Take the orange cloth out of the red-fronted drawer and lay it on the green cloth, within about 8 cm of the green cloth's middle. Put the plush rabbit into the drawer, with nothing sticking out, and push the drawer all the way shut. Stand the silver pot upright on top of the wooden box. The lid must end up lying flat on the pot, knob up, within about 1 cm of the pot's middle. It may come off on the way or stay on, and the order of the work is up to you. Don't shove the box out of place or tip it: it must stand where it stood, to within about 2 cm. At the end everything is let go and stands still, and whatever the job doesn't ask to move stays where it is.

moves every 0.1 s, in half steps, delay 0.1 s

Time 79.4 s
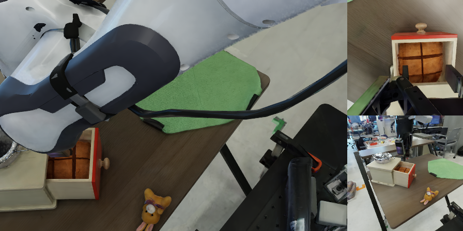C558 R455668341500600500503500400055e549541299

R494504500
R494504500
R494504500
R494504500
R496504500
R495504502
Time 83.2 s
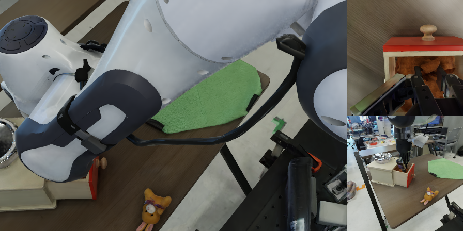C558 R453687340499600500505500400024e542551303

R510524496
R511524494
R511524494
R513504495
R513484495
R515462495
R517444494
R522428494
R526420494499500497481
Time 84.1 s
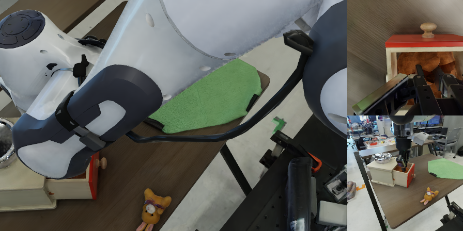C558 R453684341499600501505501400017e543550303

R532416491499498497486
R539416490497498497487
R544412488497498497487
R546408488
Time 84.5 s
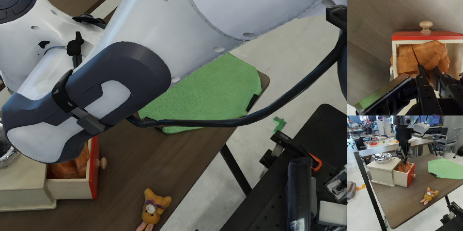C558 R453673342499600501505501400013e547544301

R548394487
R549384486
R547386485
R546394482
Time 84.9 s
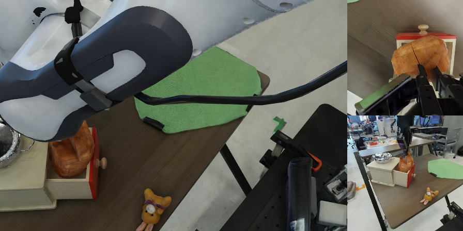C558 R455660342499600501505501400013e552538299

R540426482
R534458481
R529482482
R525494482
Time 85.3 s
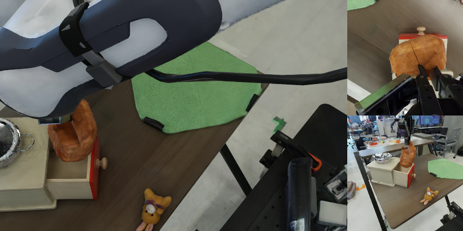C558 R458649342499600502505502400013e557533297

R522496483
R519492484
R519490486
R515490491
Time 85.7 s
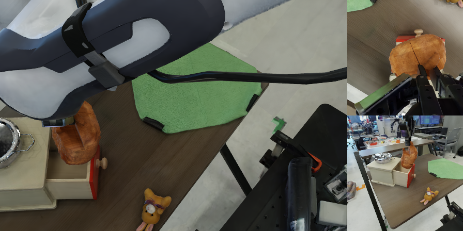C558 R459650341500600501505501400013e558532296

R509492493
R503496497
hold
hold
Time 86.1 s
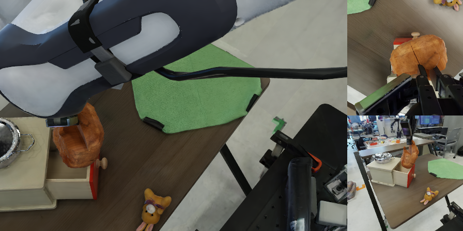C558 R461648340500600500506500400013e560531295

R497504501
R497504503
R497502503
R497502503
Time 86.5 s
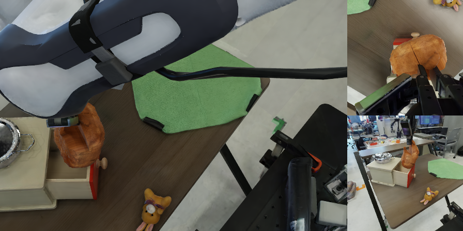C558 R461648340500600500506500400013e560531295

R497502503
R497502503
R497502503
R495502502
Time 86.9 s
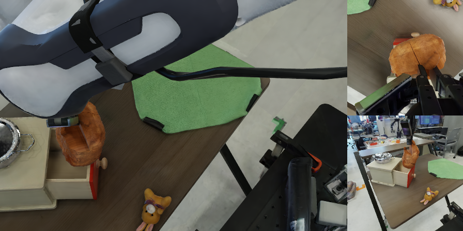C558 R461648340500600500506500400013e560531295

R495502502
R495502502
R495502502
R495502502
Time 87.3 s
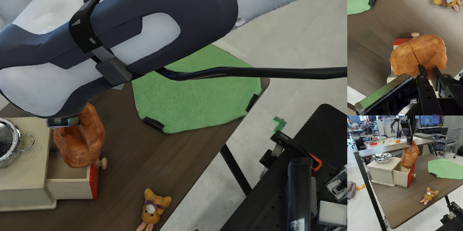C558 R461649340500600500506500400013e560531295

R495502502
R497502501
R497500501
hold
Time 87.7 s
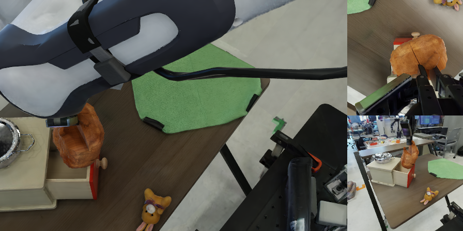C558 R461649340500600500506500400013e559531296

hold
hold
hold
hold
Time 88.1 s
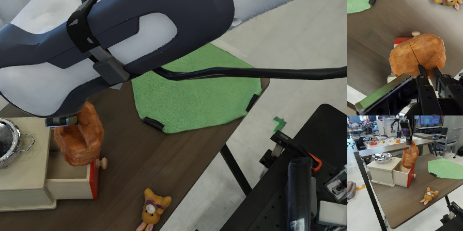C558 R461649340500600500506500400012e559531296

hold
hold
hold
hold
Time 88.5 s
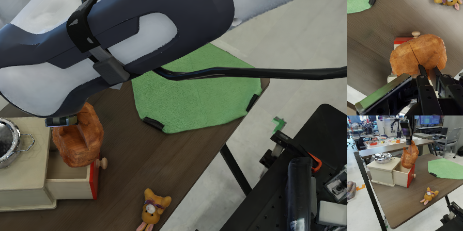C558 R461649340500600500506500400012e559531296

hold
hold
hold
hold
